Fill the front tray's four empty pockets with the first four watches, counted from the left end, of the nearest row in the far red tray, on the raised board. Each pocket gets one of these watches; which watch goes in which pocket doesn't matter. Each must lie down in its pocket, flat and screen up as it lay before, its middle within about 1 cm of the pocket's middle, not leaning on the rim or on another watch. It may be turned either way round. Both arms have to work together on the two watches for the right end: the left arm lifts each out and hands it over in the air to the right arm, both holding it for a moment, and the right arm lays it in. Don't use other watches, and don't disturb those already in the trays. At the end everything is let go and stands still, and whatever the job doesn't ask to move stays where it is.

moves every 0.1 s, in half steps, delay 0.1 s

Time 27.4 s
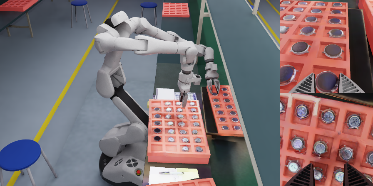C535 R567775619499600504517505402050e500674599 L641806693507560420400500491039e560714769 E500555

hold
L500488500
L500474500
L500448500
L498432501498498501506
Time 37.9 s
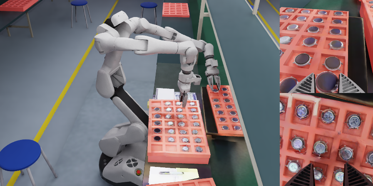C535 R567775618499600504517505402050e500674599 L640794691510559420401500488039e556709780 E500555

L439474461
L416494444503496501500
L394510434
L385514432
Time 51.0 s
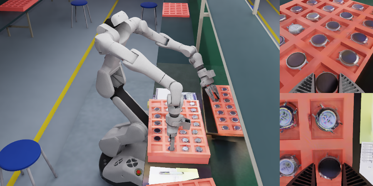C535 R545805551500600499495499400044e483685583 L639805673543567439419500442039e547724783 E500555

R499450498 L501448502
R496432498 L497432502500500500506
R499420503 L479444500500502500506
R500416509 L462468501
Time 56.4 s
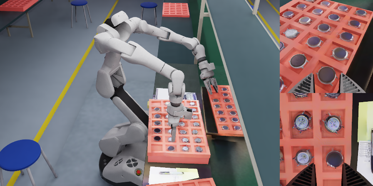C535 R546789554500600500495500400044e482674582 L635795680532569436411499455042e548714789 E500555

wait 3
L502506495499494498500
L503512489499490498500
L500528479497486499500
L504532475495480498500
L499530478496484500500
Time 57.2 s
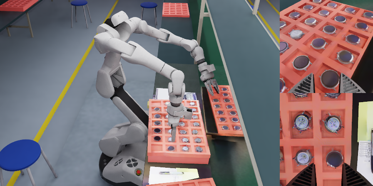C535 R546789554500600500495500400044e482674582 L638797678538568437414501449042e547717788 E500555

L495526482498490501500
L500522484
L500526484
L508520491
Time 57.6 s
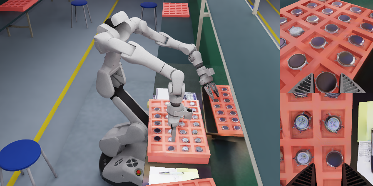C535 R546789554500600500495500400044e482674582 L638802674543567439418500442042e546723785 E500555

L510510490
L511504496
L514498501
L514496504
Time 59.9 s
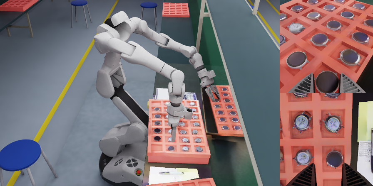C535 R546789554500600500495500400044e482674582 L640806673544567440419500442042e547725782 E500555

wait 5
L500500500500500500495
L500500500500500500495
L500500500500500500492
L500500500500500500495
L500500500500500500495
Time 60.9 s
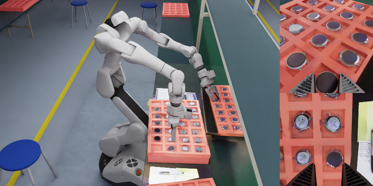C535 R546789554500600500495500400044e482674582 L640806672544567439419500442039e547725783 E500555

L500500500500500500506
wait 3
R504496511500498500505 L501486502
R508494526500498500505 L501472502
R521486557502494499500 L500446500
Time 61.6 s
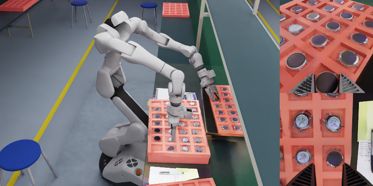C535 R546789555500600499495499400046e482674582 L640804672543567439419500442039e547724783 E500555

R530478582503492501500 L497428499
R538472603503490501500 L479442500499502498500
R541472612502488499500 L461464499500504500500
R540472615503486498500 L419494500503508501500
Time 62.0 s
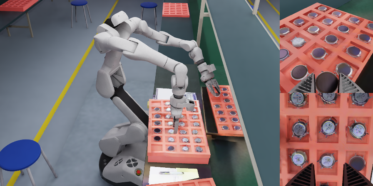C535 R550786568499600501499501400047e484671584 L639793672544565439419500442039e546722785 E500555

R540470615503486501500 L396500499503508501500
R540470615503488501500 L368512499504510502500
R541470617502488499500e540470546 L357514499503512501500e437520543
R537472610502488499500e539468549 L349516498501512502500e433522540
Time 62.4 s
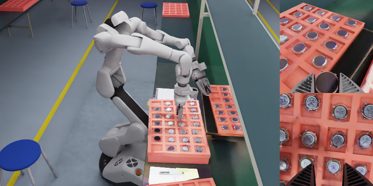C535 R558780591499600503507503400047e491667590 L621789671541566437416500446039e540722793 E500555

R539474602499486498500 L346520496502512503500
R533480582499490498500 L346516496502512503500
R527480572502492499500 L348510496502512503500
R519486549502494499500 L348512496502512503500
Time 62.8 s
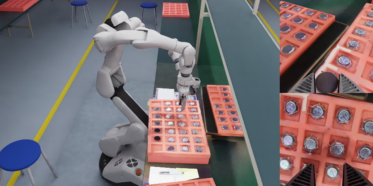C535 R565776613499600504515504401047e498662600 L590790670536565434412501453039e526725801 E500555

R514490536e514482529 L351508497502512503500
R507494521e509478525 L354506498501512502500
R511494507 L356504497501512502500e443506521
R507496505 L361500494499510503500e448506518
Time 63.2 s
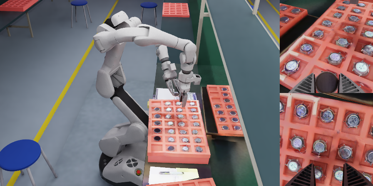C535 R567774618499600504517504402047e500660604 L561790669530566431408501461039e516725806 E500555

R504498502 L364502495499510503500
R504500502e504484516 L387502495501508502500
R504500502e504480519 L407498495500508500500
R507494508 L439504498
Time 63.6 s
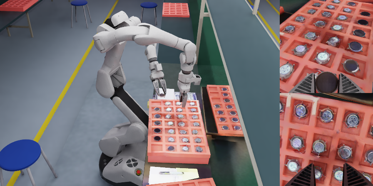C535 R566775618499600504516505401047e500658605 L538791667525567430406500466039e509725809 E500555

L452514497498504501500
L476520498
L488526500
Re503486514 L496516500
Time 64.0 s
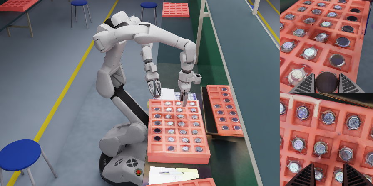C535 R567774619499600504517504402047e501657606 L529794667524566429405500469039e508724810 E500555

Re503488514 L497504499
R502498503
hold
hold
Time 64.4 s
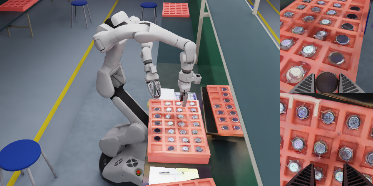C535 R567774619499600504517504402047e501656608 L528795667523567429405500469039e508723810 E500555

hold
hold
hold
hold
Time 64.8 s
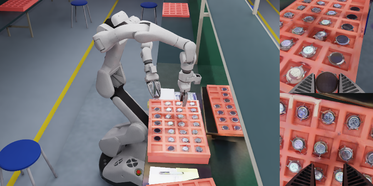C535 R567774619500600504517504402048e501655608 L528795667523566429405500469039e508724810 E500555

L502514495
L505528488
L513530486
L513526486
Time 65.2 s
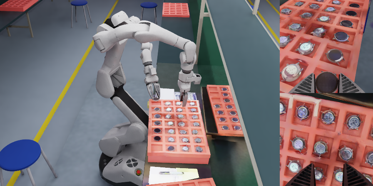C535 R567774619499600504517504402048e501655608 L528799666523567429405499469039e509725809 E500555

L510520490
L510516494
L507514496
L503514498
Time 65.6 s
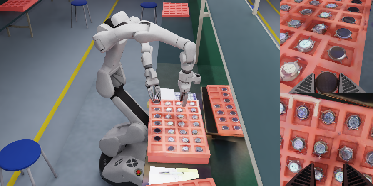C535 R567774619499600504517504402048e501655608 L529804665523567429405500469039e510727807 E500555

L503506498500500500514
L503500498500500500505
hold
hold
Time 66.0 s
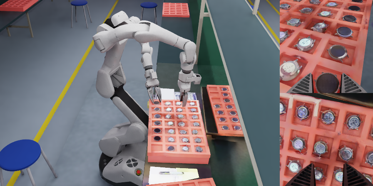C535 R567774619499600504517504402048e501655608 L529806664523566429405500469046e510728807 E500555

hold
hold
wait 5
L500486504
L499474507
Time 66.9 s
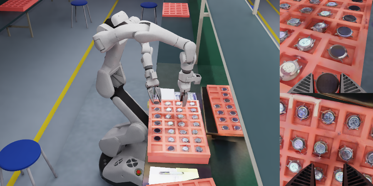C535 R567774619499600504517504402048e501655608 L530805664523566429405500469044e510728807 E500555

L507458512
L521446516
L537442516500500500505
L552442514500500500505
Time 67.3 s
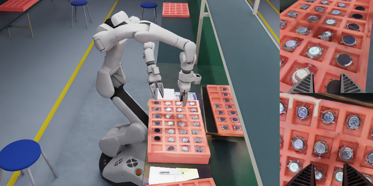C535 R567774619499600504517504402048e501655608 L535795667524566429405500468045e511724809 E500555

L582466506503500501496
L608488496503500501495
L637496491502496496500
L642498491
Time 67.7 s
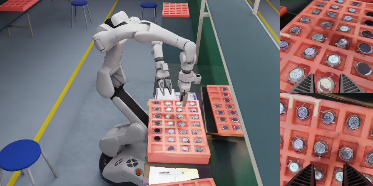C535 R567774619499600504517504402048e501655608 L551790668522568430405498468042e516722807 E500555

L642498491502498499500
L644494490502496499500
L648490489502496496500
L646490490
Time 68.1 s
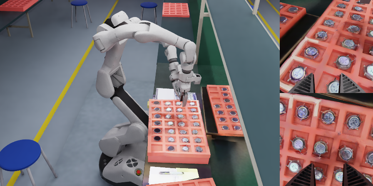C535 R567774619499600504517504402048e501655608 L577792666522570432406498467042e529721801 E500555

L652488492502496495500
L652484488500494496500e562492451
L651482486500496496500
L648480485500496496500
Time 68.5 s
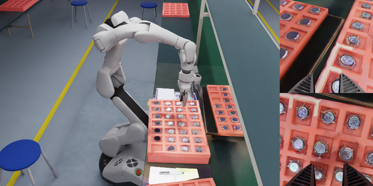C535 R567774619499600504517504402048e501655608 L600794665523571434406499466042e541719793 E500555

L642476486498496497500
L632476485
L605488482498496497500
L581496477
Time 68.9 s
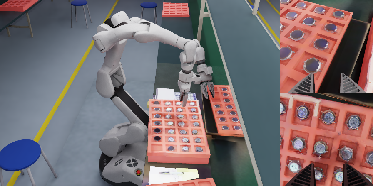C535 R567774619499600504517504402048e501655608 L627795664524572435407499464042e553716780 E500555

L544506477
L526508481
L509506488
L504500495
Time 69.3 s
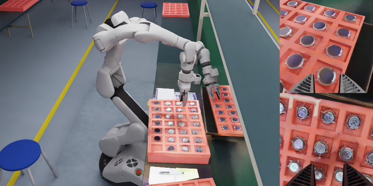C535 R567774619499600504517504402048e501655608 L635796660525572435407499463042e557716774 E500555

L503498498
L503498498
L503498498
hold
hold
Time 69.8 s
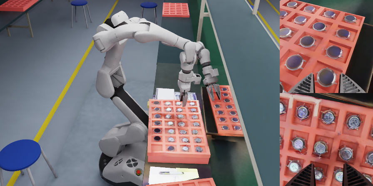C535 R567774619499600504517504402048e501655608 L635796660525572435407499463042e557717774 E500555

hold
L502506496504500500500
L505510493508500502500
L508514486515500505500
L511516480518500508500
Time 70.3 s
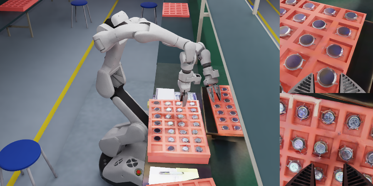C535 R567774619499600504517504402048e501655608 L636798659525573437407500463042e558716771 E500555

L511506480513500506500
L511502482506498503500
L506512487
L503520489
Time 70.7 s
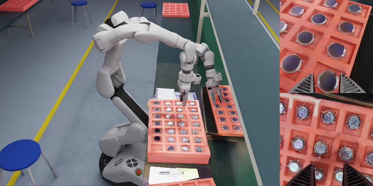C535 R567774619499600504517504402048e501655608 L638801656522580444407500464042e564713761 E500555

L503518494
L503514494
L511506499
L517502502
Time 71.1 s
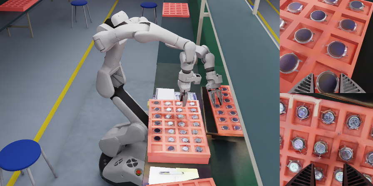C535 R567774619499600504517504402048e501655608 L638805654522581445407500463042e564714758 E500555

L514498501
L509498500
L499498498494500497500
L495498498488500495500
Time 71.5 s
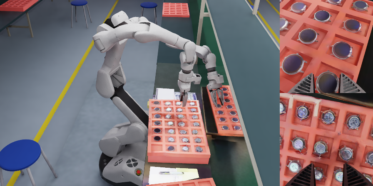C535 R567774619499600504517504402048e501655608 L641805654522580444407500463042e564714758 E500555

L490506503477502492500
L490510506471502489500
L486520512473500490500
L485522511477500492500
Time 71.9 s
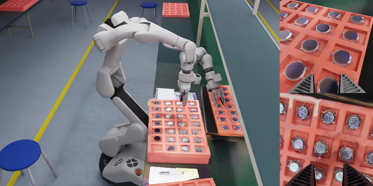C535 R567774619499600504517504402048e501655608 L642803654527569433407501463042e559719766 E500555

L488514507486500496500
L493512508493500499500
L499504503
L498502501
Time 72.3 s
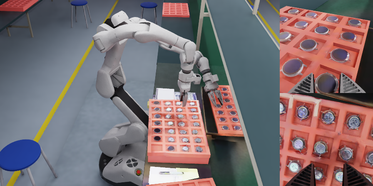C535 R567774619499600504517504402048e501655608 L640805655530560426407501464042e555724771 E500555

L496500500
hold
hold
hold
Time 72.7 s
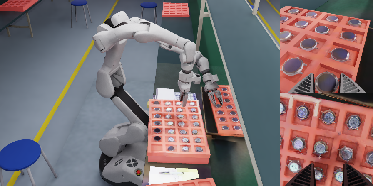C535 R567774619499600504517504402048e501655608 L640806655529560425407500463042e554724771 E500555

hold
L500500500500500500495
L500500500500500500495
L500500500500500500492
L500500500500500500495
L500500500500500500495
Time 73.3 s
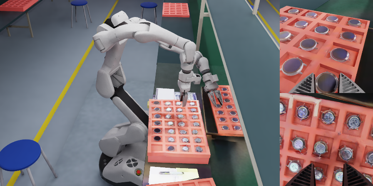C535 R567774619499600504517504402048e501655608 L640806655529560425407500464040e554724771 E500555

L500500500500500500506
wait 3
L500488500
L500476500
L501452502
L501434502
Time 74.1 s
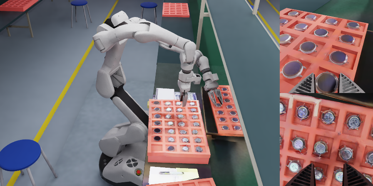C535 R567774619499600504517504402048e501655608 L639802655529559425407500464039e554723773 E500555

L490432499
L476442495
L443472489503504501500
L419494484503508501500
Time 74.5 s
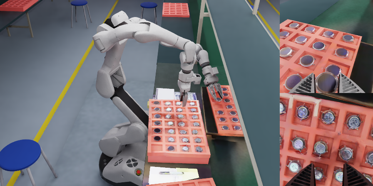C535 R567774619499600504517504402048e501655608 L636789653529559425407500464039e553720777 E500555

L396504479503508501500
L382504475502508499500
L370508473501510502500e464530525
L370508473501510502500e464532518
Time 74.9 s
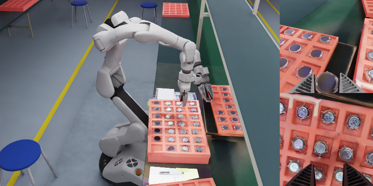C535 R567774619499600504517504402048e501655608 L615787648525559423405500469039e549722782 E500555

L369510471503510501500
L368506469501510502500
L378502468501512502500
L384502467501512502500
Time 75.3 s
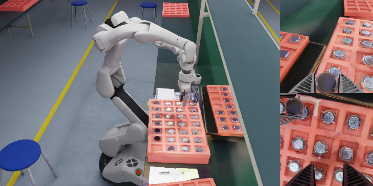C535 R567774619499600504517505402048e501655608 L590787641519559422403500476039e543727785 E500555

L404500456500508500500
L418500448
L443496440e496550445
L460492433e503546436
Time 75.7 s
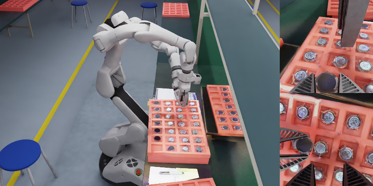C535 R567774619499600504517505402048e501655608 L571788633515560421402500481039e541734780 E500555

L478492448
L493492467
L504498486
L504500495
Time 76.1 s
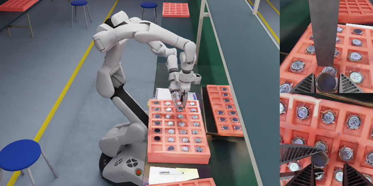C535 R567774619499600504517505402048e501655608 L566787624515559421402499481039e542739772 E500555

L507502501
L507504501
L505504502
L505502502
L505500502
